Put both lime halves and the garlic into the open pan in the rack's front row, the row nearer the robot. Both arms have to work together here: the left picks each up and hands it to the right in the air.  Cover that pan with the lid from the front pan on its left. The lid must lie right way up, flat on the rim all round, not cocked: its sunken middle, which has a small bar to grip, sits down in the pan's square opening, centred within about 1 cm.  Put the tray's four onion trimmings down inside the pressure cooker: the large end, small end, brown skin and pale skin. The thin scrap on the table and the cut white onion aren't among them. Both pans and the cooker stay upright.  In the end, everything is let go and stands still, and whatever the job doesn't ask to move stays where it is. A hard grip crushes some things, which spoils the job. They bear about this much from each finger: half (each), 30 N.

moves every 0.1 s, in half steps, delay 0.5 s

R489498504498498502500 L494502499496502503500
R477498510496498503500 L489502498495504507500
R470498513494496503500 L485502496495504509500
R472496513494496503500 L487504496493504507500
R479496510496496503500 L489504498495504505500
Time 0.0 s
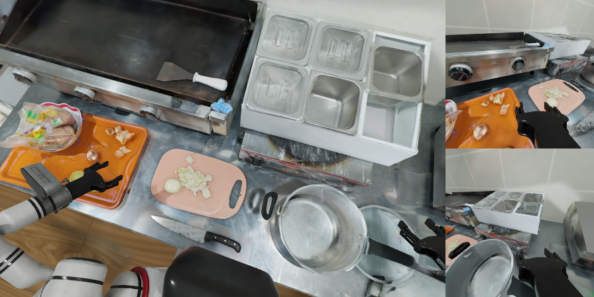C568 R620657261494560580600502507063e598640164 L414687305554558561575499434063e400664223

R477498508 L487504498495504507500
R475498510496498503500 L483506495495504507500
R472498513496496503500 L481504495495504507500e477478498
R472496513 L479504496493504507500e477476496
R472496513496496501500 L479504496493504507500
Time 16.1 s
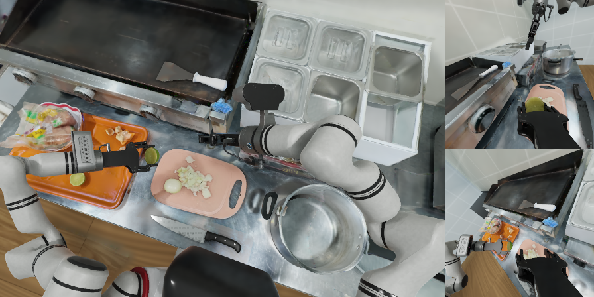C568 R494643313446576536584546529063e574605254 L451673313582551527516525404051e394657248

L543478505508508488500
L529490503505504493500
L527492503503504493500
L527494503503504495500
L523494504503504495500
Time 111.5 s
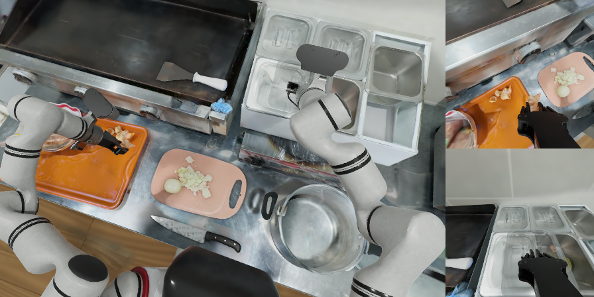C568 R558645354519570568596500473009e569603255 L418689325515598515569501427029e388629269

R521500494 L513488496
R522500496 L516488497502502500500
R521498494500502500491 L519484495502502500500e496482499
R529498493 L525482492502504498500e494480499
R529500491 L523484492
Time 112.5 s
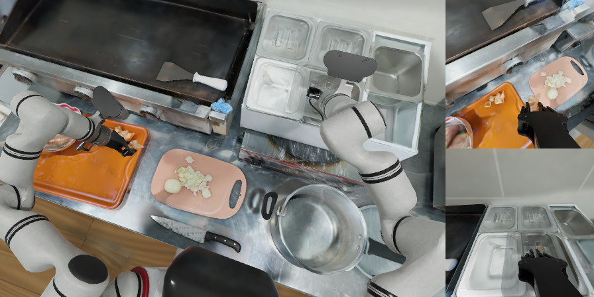C568 R571645350520571568596499472009e579604251 L428680322516597516566501425029e388625271

R510506500 L519488493
R514508500 L525486490
R514510498 L525484490500504500500
R514508498 L525484490
R514508500 L525484492502504500500
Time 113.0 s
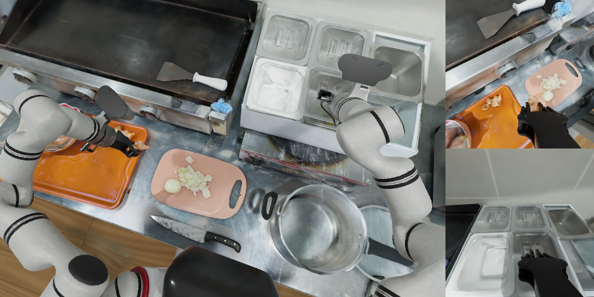C568 R578646348520571568596499472009e584605249 L433677320517597517564502423029e389622272

R512508500 L525486492e501478504
R508504499 L513492496e498478500
R504504501 L513490496502502502500
R502504502 L521488492502502500500
R500508502 L525488490500504500500
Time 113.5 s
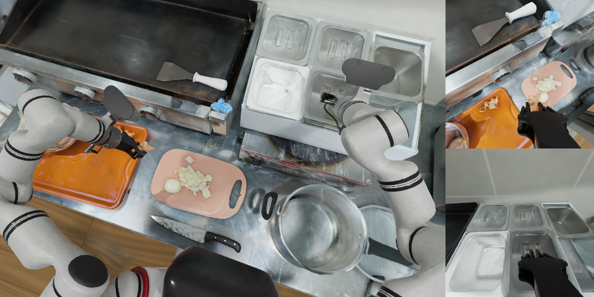C568 R581649348520571568596500472009e586606247 L439673317517597517563502422029e390619274

R500508502 L521490492
R500508502 L521490492502504500500
R500508502 L519490493e502484502
R500508502 L515490493e502482502
R498506502 L513492496
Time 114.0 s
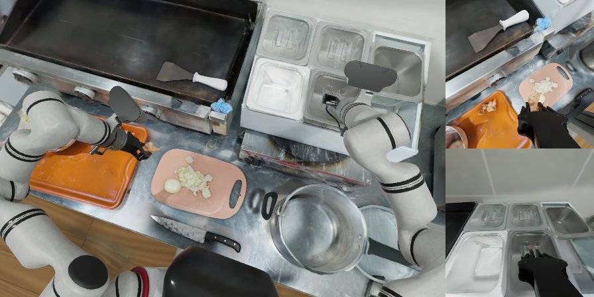C568 R582650348520571568596500472009e587607247 L443670315518597518561503421029e391616275

R500506500 L513494496
R500506500 L513494496500502500500
R500506500 L510496496
R500504502 L508496497
R500504502 L508496497500502502500
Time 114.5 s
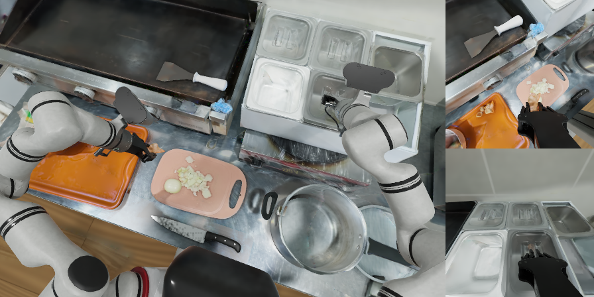C568 R582651348520571568596500472009e587608247 L448668314518597518560503420029e392613277

R500504502 L510496496
R500506500 L510496496
R500506500 L510496496e500488498
R500504500 L510496496e498488498
R500504502 L510496496502502500500
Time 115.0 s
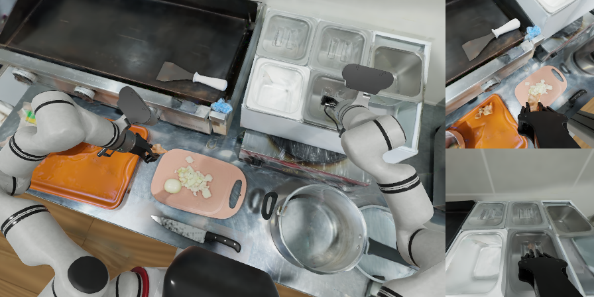C568 R582652348520571568596500472009e587609247 L450667313518597518559504420029e394612278

R500504502e498512502 L510496496
R500506500 L510496496
R500506500 L510496496
R500504500 L508498497
R500504500 L504498499
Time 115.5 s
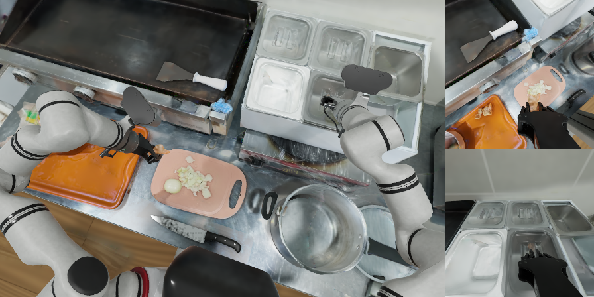C568 R582653348520571568596500472009e587609247 L452666312518597518559504419029e395610279

R500504500
R500504500
hold
hold
hold
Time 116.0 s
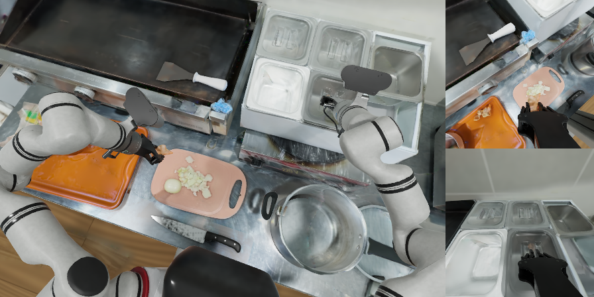C568 R582653349520570568596500472009e587610247 L454665311518597518558504419029e396609280

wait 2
R500502498500500500515 L511502494500502502500
R500502498500500500515 L523502490503504504500
R502502498498500502512 L531500491503504504500
L529500493503504504500
R498494502 L525500494505504503500
R498494502 L525500492
L529500491502504502500
L531500491
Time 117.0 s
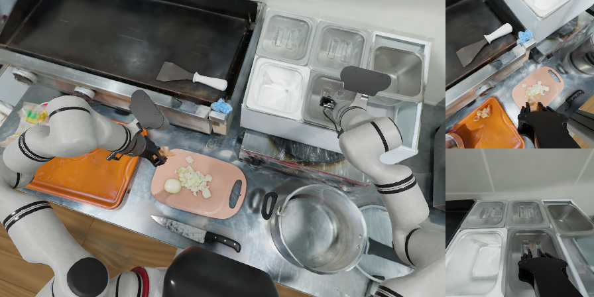C568 R582654348520571568596500472021e587611247 L457665310516597519557506418029e398608282

L529500491502504502500
L529500491
L529500491502502502500
L529500491503504504500
L529502491
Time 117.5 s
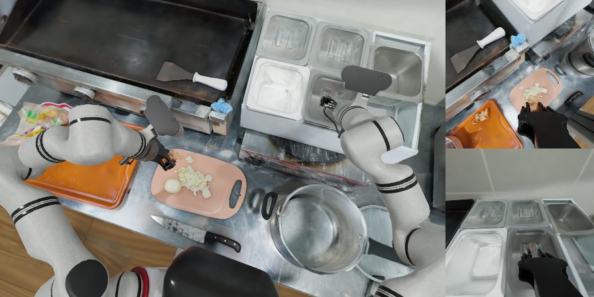C568 R582654348520571568596500472022e587611247 L463665307515597520556509417029e404606286

L521500494
R500494498 L521500494e517488505
R499488496 L525500492502502502500e523486506
R499486494 L529500491
R497486494 L531500489
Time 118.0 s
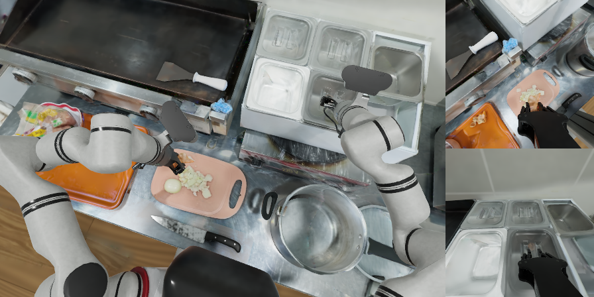C568 R582654348519571568596500472022e587610247 L470665305513597521554511417029e411605290

R497486494 L531500491500504502500
R497484494 L531500491
R499486494 L531502491502504502500
R499486494 L529502489
R499490496 L519500493
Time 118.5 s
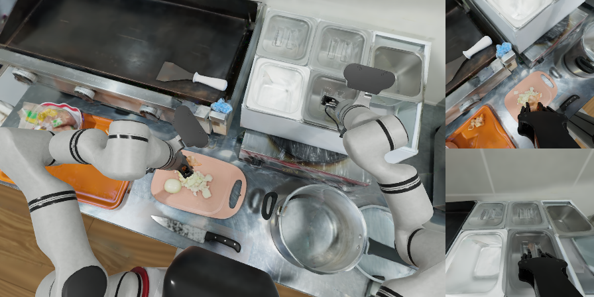C568 R582652348519571568596501472022e587609247 L476665303512597522553512416029e417603292

R501488492 L519500495
R504488485500498498500 L525500492500502500500
R507486483 L531502489502504500500
R511488480500498500500 L531502491
R509486480 L531502489500504502500
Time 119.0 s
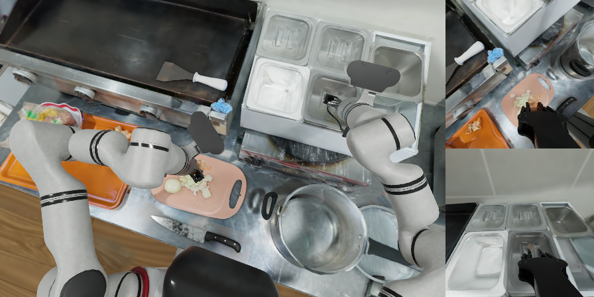C568 R582648347519571568596501472022e588607246 L483665300511597522551514415029e426602294

R511486482 L531500489
R509486482502498500500 L531500489502504502500e530488499
R509486480 L529500491
R508494486 L521500492
R510498486 L521502492
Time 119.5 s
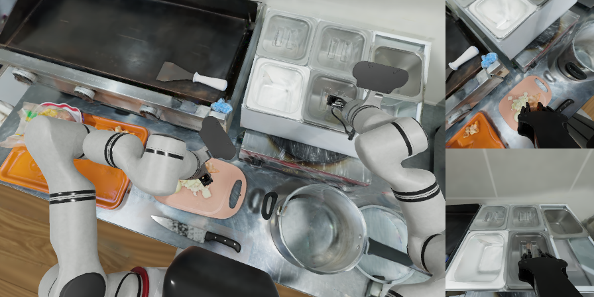C568 R582644343518570569597500474022e590606244 L489665298511597523550515414029e432601295

R513502480500498500500 L527502491500504500500
R518504475 L531502489
R518506477500498500500 L531502489
R516504477 L531500489502504500500
R518504477500498500500 L531500489
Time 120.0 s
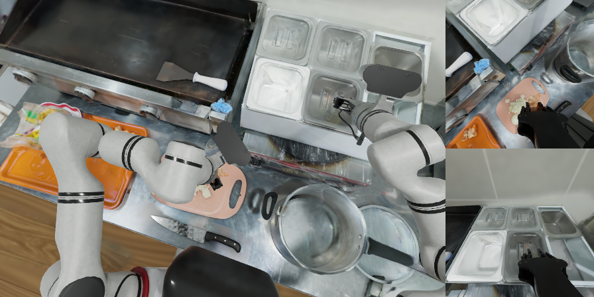C568 R584641340518570570597500475022e594605240 L495665296510597523548516414029e439599295

R516504477 L530502487500504500500
R518504477500498500500 L530502487
R511502484 L521502492
R513504483500498500540 L521502492500504498500
R511506482500498500540 L525502490
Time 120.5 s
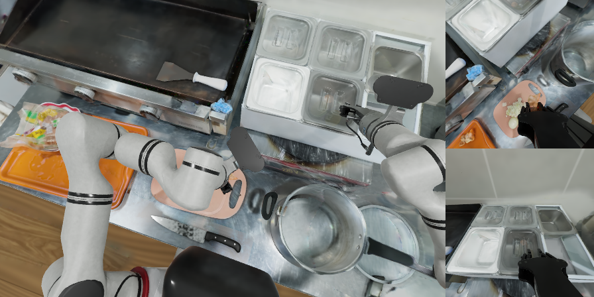C568 R587641334516569570597501477022e598605235 L502666293510597524546516413029e446599294

R518508477500500500527 L530502487502506500500
R516506477500498500508 L531502489
R518506477 L531502489500504498500
R516506477 L531502489500504498500
R516508477500498500500 L530502487500506498500
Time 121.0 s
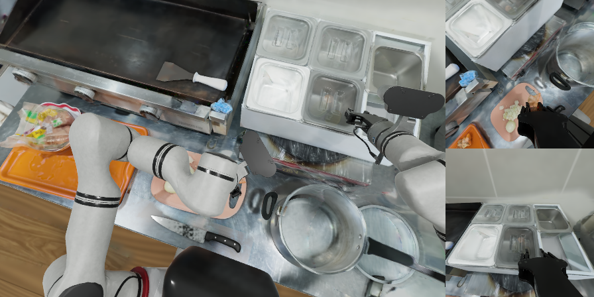C568 R590641330514569571598501480044e602606230 L507666291511597523544516412029e452599293

R516508477 L530502487
R513506483 L519502493
R512504486500498500500 L519502491500504500500
R511504482 L525502490500506498500
R516506477 L530502487500506498500
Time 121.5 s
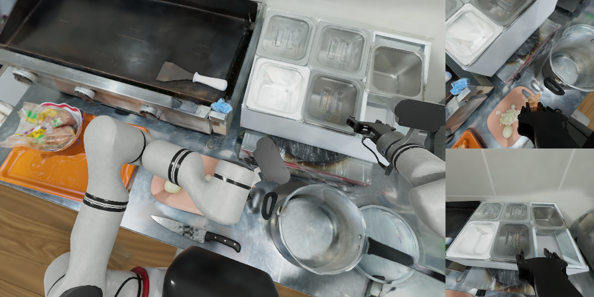C568 R594642324513569572598501481061e606607223 L514666288513597523541516410029e458599291

R516506477500498498500 L530502487500506498500
R516506477e508512476 L530504487500506498500
R516506475e508512478 L528504487500506498500
R516508475498498500500 L528504487
R516510475 L530502487500506498500
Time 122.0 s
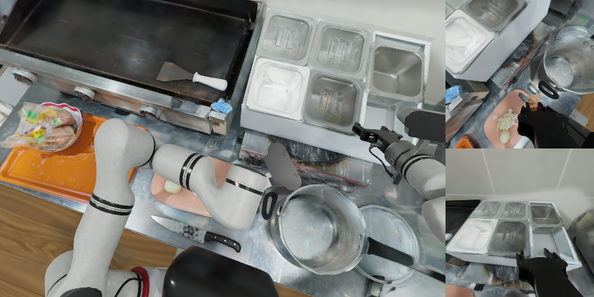C568 R597643320512568572598501483061e609608217 L520667285514597522538515409029e462599290

R511506484 L521502490
R509504484 L521502490500504498500
R511504480500498500500 L525504490499504496500
R516506477 L530506487499506496500
R516506477498498500500 L528506487499506496500
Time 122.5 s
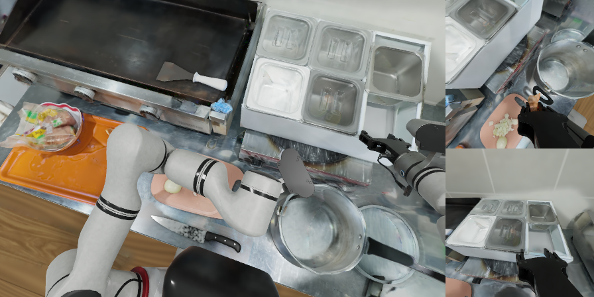C568 R601644314511568572599500485061e611610211 L527667282516596521534514407029e467599287

R516504477 L528504485499508496500
R516506475 L528504487499508496500e517516493
R516506475500498500500 L530504487497506496500e519516493
R514506475 L528506485497506496500
R511506484 L521502490
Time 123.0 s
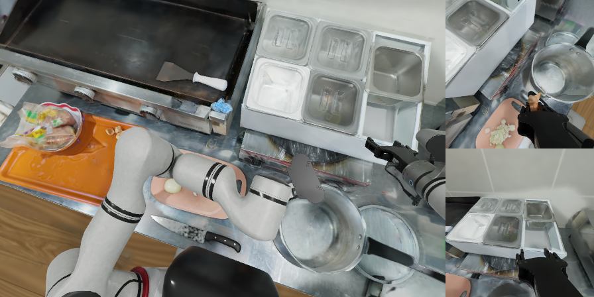C568 R604644310510568572599500486061e612611205 L533668280519596520531513406029e471600286

R509506484 L521504490500504498500
R511504480500498500500 L525506490499506496500
R516506475 L528508485497508494500
R516508477498498500500 L528508487497506494500
R514506477 L528508487499506494500
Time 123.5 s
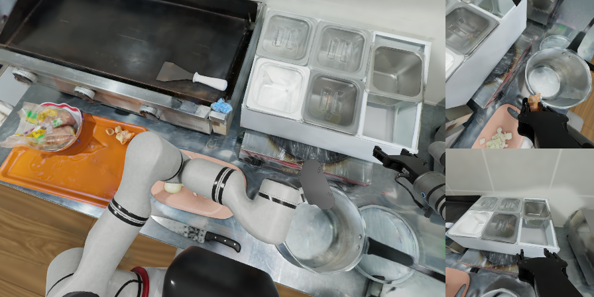C568 R608645304509568573599500488061e613612199 L539669277523596517526511404029e474602284

R516506477 L528508487499506494500
R516508475500498500500 L528508487499506496500
R514508475 L528508487497508496500
R507508485 L519506491497506496500
R507506485 L519508493499504496500
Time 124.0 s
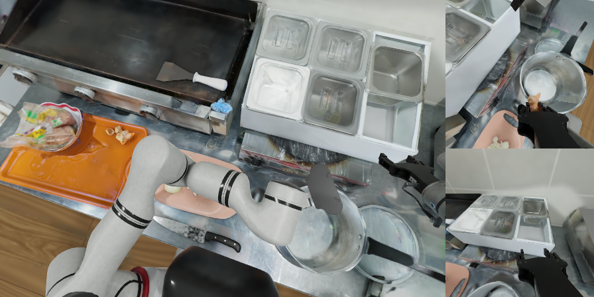C568 R611645299508568573599500490061e613613193 L545670274527595515522508403029e476604283

R511506480500498500500 L525510492499504494500
R514510475500496500500 L526514487499506494500
R514512475 L525514490499506494500
R514510475 L527514489497504494500
R514508475498498502500 L527514491497504494500
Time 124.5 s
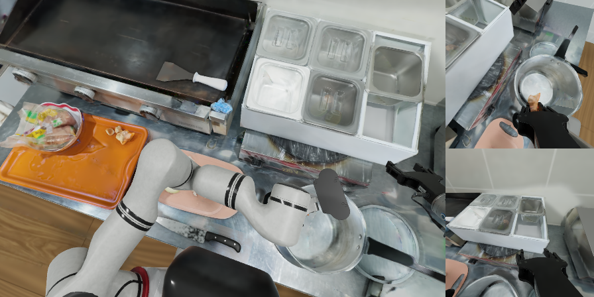C568 R614646295507568573600500491061e612615188 L551672271531594512517506402029e478606282

R514508475 L527516489499506494500
R514510475 L527516489499506494500
R509508484500500502500 L517510493
R508508488 L516512497499502496500
R506506489500498502500 L520516497499502496500
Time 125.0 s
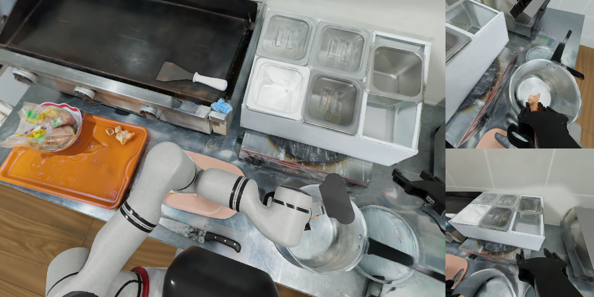C568 R617646289505567574600499494061e611617183 L558674269536593509514504401029e479608281

R506506487 L523520494499502494500
R506508487498498502500 L523520494499504494500e505528495
R506508487 L523520492499504494500
R508506486500498502500 L523520492497502494500
R506506487 L525518492499502494500
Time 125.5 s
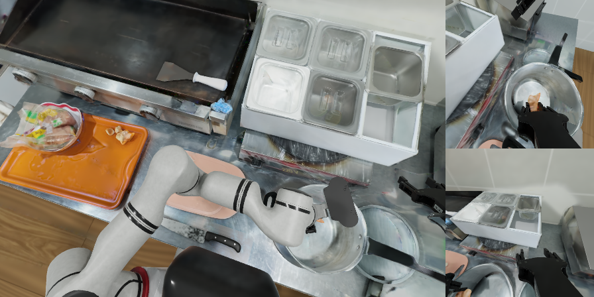C568 R620647285504567574600499495061e610619180 L563677267541591507510503401029e481612280

R506508487 L524520496499502494500
R503506491 L515514495
R503504495 L514516498
R500504498 L518520497501502496500
L521522494501502494500
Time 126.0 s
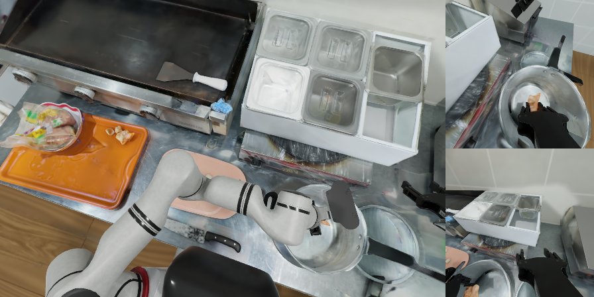C568 R622648283502567574600500498061e610620178 L569682266545589505508502400029e482617279

L520524497
L520524497499500494500
L519524495
L519524495499500494500e503504495
L522522496e505500495
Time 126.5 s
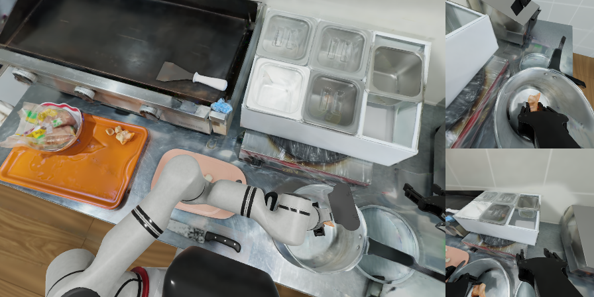C568 R623648282502567574600500497061e610621177 L573686265549587505507501400029e483620278

L514512498
L511514496499502496500
L513522496501502494500
L514528500
L515528495499498496500e507504493
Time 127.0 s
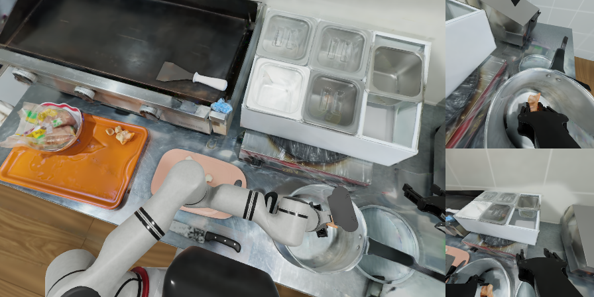C568 R622648281502567574600500497061e609621177 L578692265552585504508500400029e484623277

L516528497e505502493
L515524495501500496500
L517524495501500494500
L515528495
L510518498
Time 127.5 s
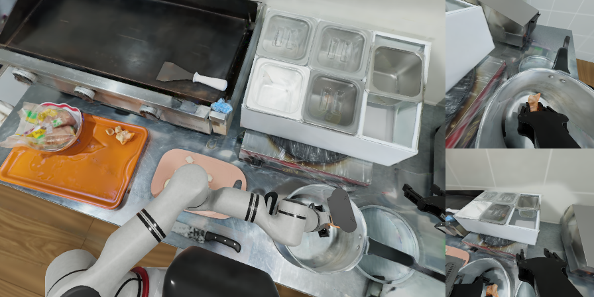C568 R622648281502567574600500497061e609621177 L582697265555583505508500400029e484626275

L506518497499500496500
L506522497e502498500
L502528498e504496497
L506518499500500498500
L506518499
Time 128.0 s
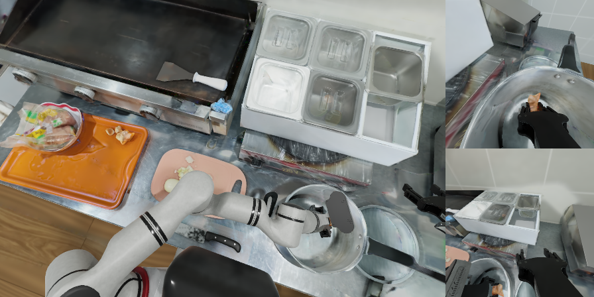C568 R622648281502567574600500497061e609621177 L585703265558581506509501400029e486628273

L503520495500500498500
L504518497
L503516495
L501514496500500498500e506492497
L501514496e504490499
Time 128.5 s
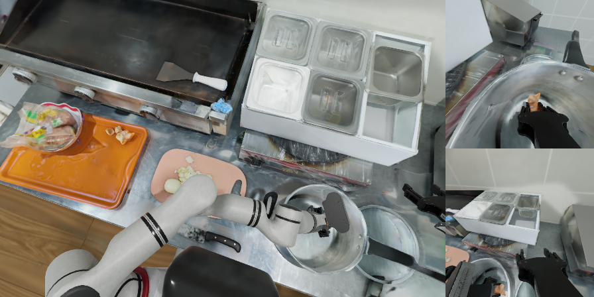C568 R622648281502567574600500497061e609621177 L587708265559580506509500400029e486629272

L504508501
L504508499
L501510494500500498500
L501510494
L500510498e505494495
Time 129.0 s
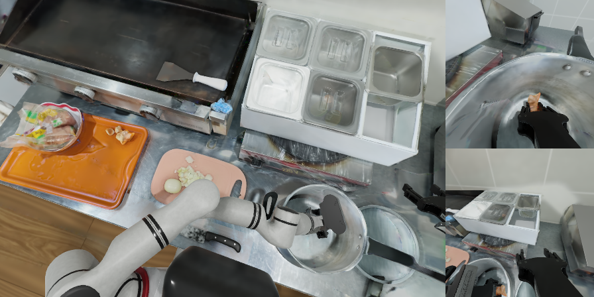C568 R622648281502567574600500497061e609621177 L587712264560580506510500401029e487630271

L499512496e507492495
L502508500
L502508500
L501510496
L499512494
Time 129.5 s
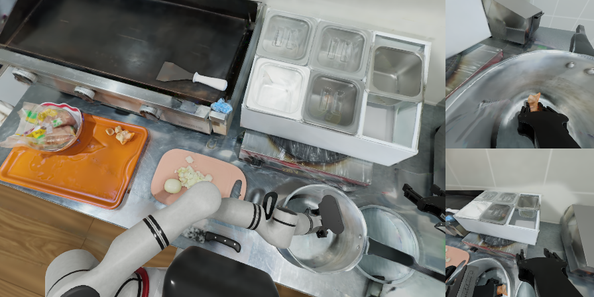C568 R622648281502567574600500497061e609621177 L587714265561579506510500401029e487631270

L499510496
L499506496e505494495
L502502498e506492497
L502498500
hold
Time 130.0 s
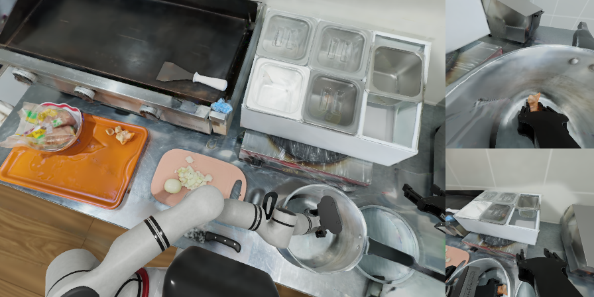C568 R622648281502567574600500497061e609621177 L588717265561579507510500401029e488630269

hold
hold
hold
L502500500500500500514
L500500498500500500514
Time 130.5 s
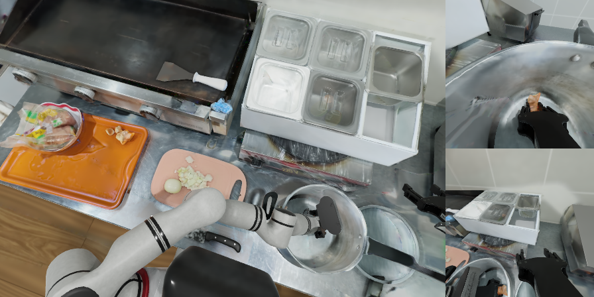C568 R622648281502567574600500497061e609621177 L588718265561579506510500401029e489630269

L500500498500500500510
hold
hold
hold
hold
